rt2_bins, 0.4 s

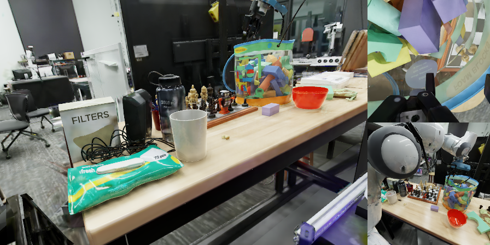R 652 -220 315, 29 22 -93, -22 96 16, 51. Camera -64 609 271, 81 -49 -32, -54 -84 -8

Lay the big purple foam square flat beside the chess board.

0 130 127 118 135 130 143 106
